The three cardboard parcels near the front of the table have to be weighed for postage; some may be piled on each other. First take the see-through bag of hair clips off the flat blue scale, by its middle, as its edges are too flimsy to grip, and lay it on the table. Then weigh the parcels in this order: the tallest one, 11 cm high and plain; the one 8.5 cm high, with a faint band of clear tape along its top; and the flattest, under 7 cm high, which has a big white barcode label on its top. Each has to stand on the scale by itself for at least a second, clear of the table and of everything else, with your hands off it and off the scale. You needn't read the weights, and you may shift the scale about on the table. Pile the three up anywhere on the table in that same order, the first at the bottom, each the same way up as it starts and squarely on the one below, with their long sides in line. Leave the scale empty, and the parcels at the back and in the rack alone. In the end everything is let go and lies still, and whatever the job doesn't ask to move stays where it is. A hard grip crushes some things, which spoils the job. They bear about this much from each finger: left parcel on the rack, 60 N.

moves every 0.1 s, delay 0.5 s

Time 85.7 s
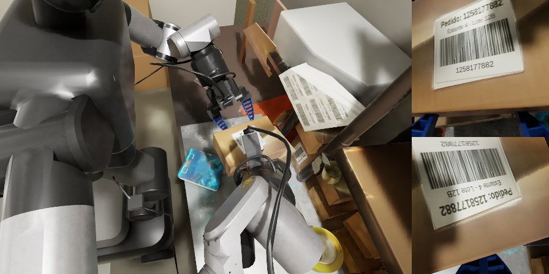C558 R539631314519574564593466512000e475574225 L528630343549569447413535465069e464615426

R519512512501497501500 L519511499499497499500e506494501
R511514508501497501500 L513513496
R508520504 L511519492499499499500
R503521504 L505519493
R498517505 L501514494
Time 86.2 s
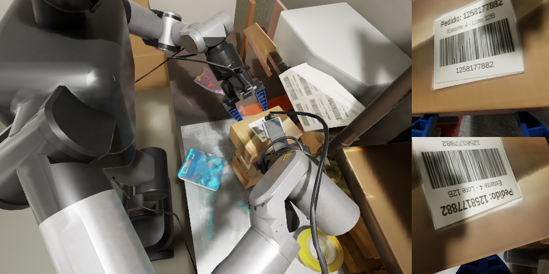C558 R553636323515575564592466519000e489583236 L540635352553569451416535459069e464611432

R499507497 L495505503
R502500489e497504500 L491499511
R504495486500500500514e497501497 L491494513500500500507
R503491488500501500513 L492493510500500500507
R500488488500500500533 L491489507500500500511
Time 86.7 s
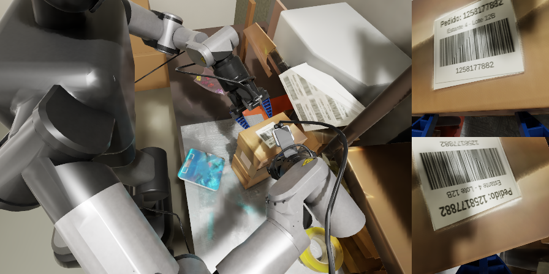C558 R558644324513575565592466521000e493588242 L545644351554569453417535457069e464611432

R499487487500500499525 L491489509500500500508
R498482482500500499538 L487483512500500500512
R496476477500500500526 L483479517500500500508
R498473475500501500537 L482476518500500500511
R498473475499500499526 L482476518500499500508
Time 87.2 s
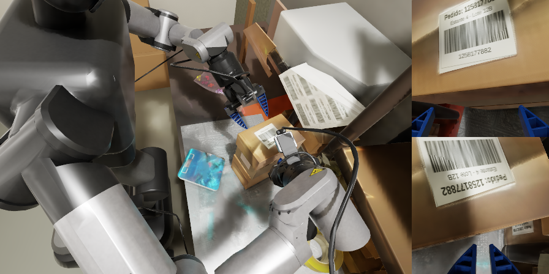C558 R558642319512574566592467522023e492588240 L540641356554569451417535457078e459610437

R498476477499500499532 L484478516500499500510
R498479480500500500520 L486481514500500500506
R499489488500500500510 L492490508
R501497495e498492496 L498497503e498494505
Re499494498 Le500496503
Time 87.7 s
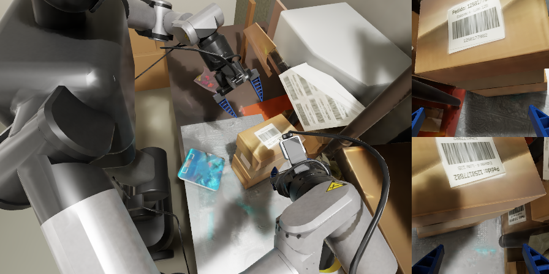C558 R556630309512574566592466522082e488582235 L532630364554569451417535457096e455605444

hold
hold
hold
hold
hold
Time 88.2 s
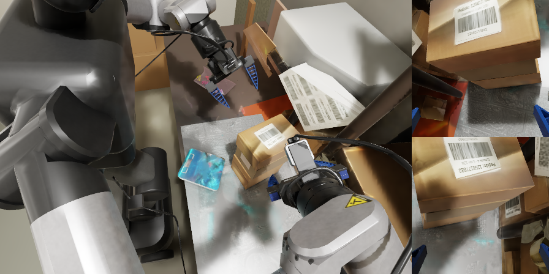C558 R555625304512574566592466522101e487577232 L528626367554568451417535457102e452601449

hold
hold
hold
hold
hold
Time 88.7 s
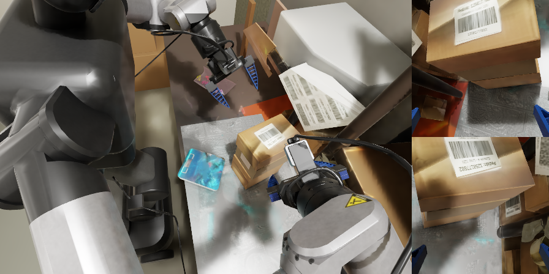C558 R555625304512574566592466522101e487576232 L528625367554568451417535457102e452600449

hold
hold
hold
hold
hold
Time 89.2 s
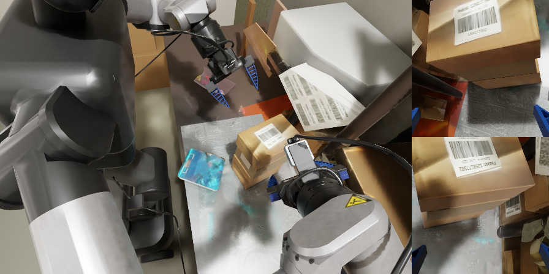C558 R555625304512574566592466522101e486576232 L528625367554569451417535457102e452600449

done
